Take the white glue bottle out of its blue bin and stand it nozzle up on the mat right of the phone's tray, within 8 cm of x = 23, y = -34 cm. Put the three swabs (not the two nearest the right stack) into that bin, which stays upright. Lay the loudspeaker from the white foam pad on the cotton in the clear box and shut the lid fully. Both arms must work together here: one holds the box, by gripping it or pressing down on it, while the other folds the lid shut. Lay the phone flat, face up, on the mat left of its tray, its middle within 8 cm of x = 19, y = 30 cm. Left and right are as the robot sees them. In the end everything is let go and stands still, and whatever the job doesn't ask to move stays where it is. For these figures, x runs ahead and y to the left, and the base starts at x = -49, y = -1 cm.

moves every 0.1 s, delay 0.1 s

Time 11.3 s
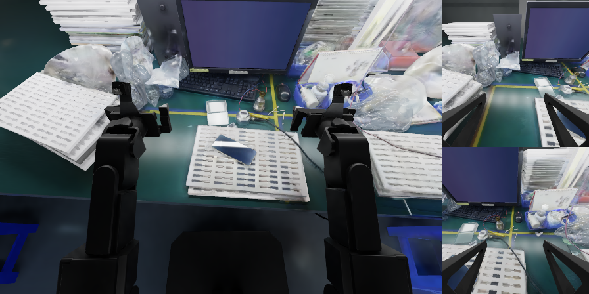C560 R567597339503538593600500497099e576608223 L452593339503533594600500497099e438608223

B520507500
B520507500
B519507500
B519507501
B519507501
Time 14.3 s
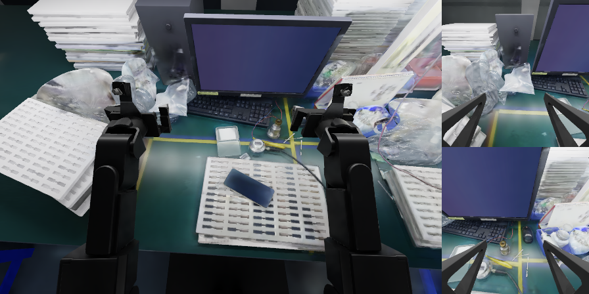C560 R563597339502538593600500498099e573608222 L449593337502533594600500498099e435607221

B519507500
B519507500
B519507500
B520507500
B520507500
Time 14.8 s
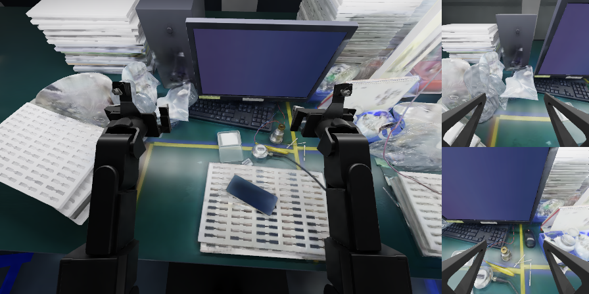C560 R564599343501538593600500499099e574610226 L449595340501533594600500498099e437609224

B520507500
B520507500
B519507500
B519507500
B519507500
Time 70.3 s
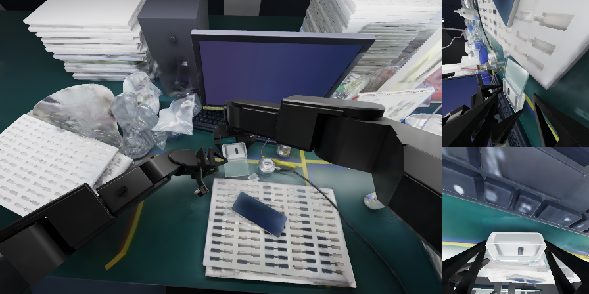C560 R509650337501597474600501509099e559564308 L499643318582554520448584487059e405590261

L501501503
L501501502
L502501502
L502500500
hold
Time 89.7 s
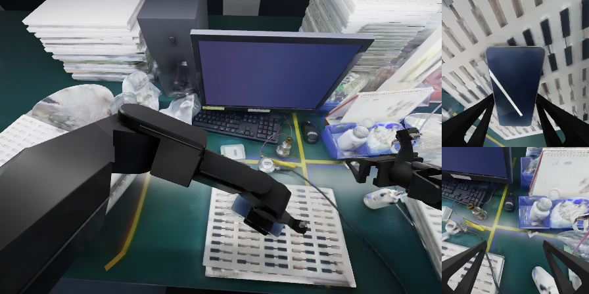C560 R599615310492570571599501511099e643526244 L526645279499600501449500414069e459566307

L486464505500499498490
L475470502500498498490
L452483502499495499490
L439491503499493498490e437484501
L429495505499492499490e428483495
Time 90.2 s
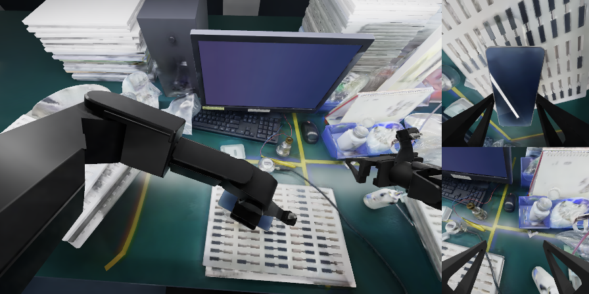C560 R599615310492570571599501511099e643526244 L513636281499600501455500411069e445560309

L426495504500493500490
L429495502500492499490
L428495501499492499490
L433495504500492499490
L435495506500492500490e436481464
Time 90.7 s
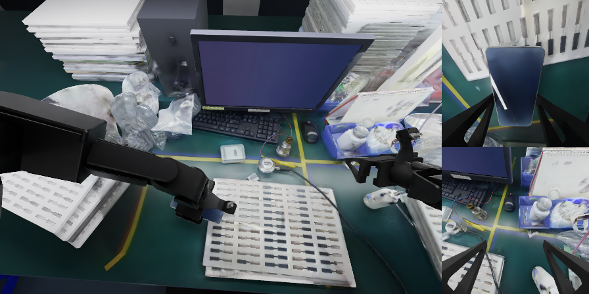C560 R599615310492570571599501511099e643526244 L477638284499600500469500405069e411553301

L453504503500495500490e456492469
L470515501500494498490
L489524499
L492529502
L496522502
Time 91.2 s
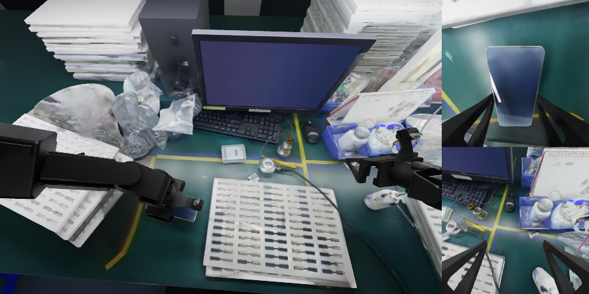C560 R599615310492570571599501511099e643526244 L458647285500600500476500403069e395552290

L501514501e504512497
L504507502e502509497
L504506503
L504502504
L504502504
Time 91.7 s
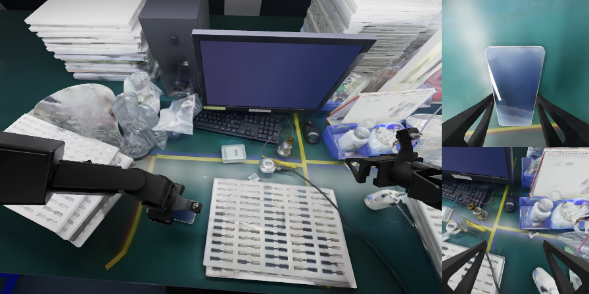C560 R599615311492570571599501511099e643526244 L458651284499600499476499403069e396556289

L504502504
L504502504
L504502504
L504502504
L504502504
L504502504
L504501504501500500524
L504502503501500500524
L504501503501500500521
L504499503
L504500504
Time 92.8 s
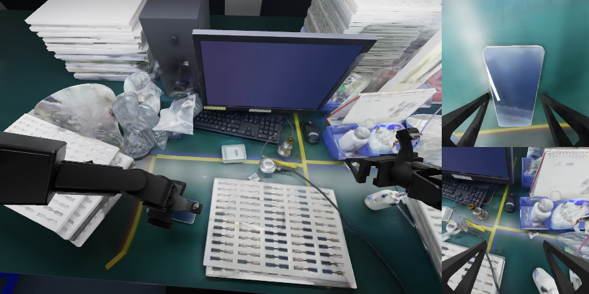C560 R599615310492570571599501511099e643526244 L458652284498600499475499403089e397556289

L504499504
L504499504
L503494505
L503489507
L502481506
L501475506
L501463502
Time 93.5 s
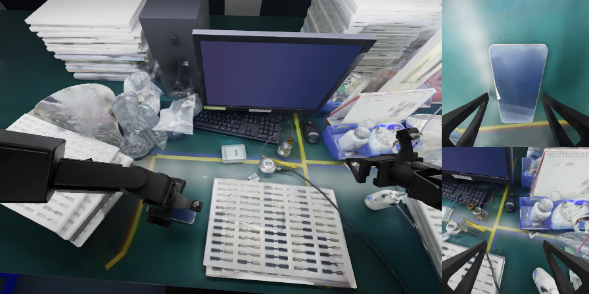C560 R599615310492570571599501511099e643526244 L458649286498600500476500403091e395553289

L498455498
L500450498501500497500
L501450497501500497500
L502461497501501497500
L503471498501501497500e488488491
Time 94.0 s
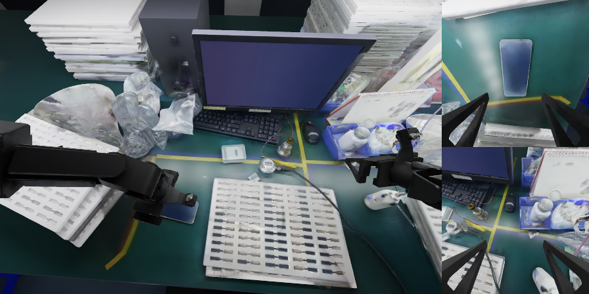C560 R599615310492570571599501511099e643526244 L456630285498600501477500403091e389545288

L502483497e492495493
L503490498
L501495495
L501495495
L501495495
L501495495
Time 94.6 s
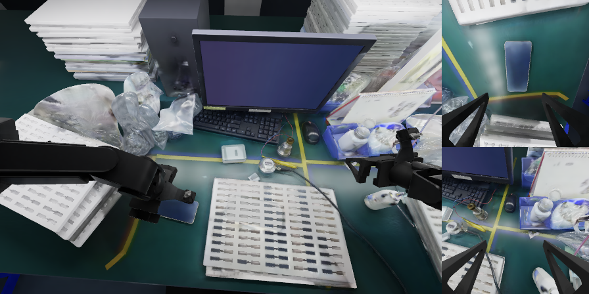C560 R599615310492570571599501511099e643526244 L456627286499600501476501403091e387542286

L500497497
L500498499
hold
hold
hold
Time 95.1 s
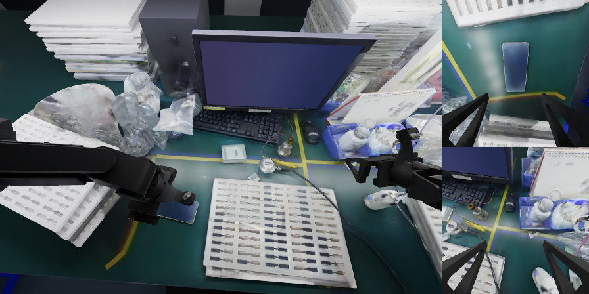C560 R599615310492570571599501511099e643526244 L456626285499600501476500403091e387542286

hold
hold
hold
hold
hold
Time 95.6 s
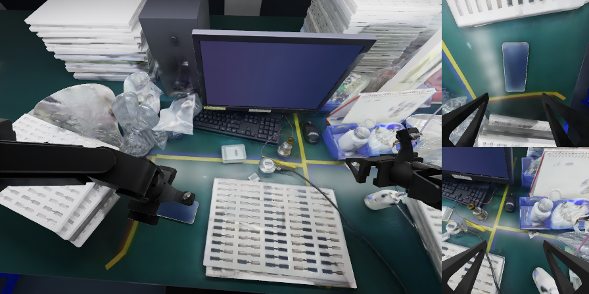C560 R599615310492570571599501511099e643526244 L456626285499600501476500403091e387542286

hold
hold
hold
hold
hold
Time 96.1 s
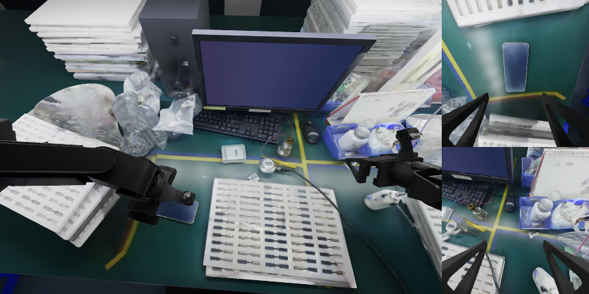C560 R599615310492570571599501511099e643526244 L456626285499600501476500403091e387542286

done
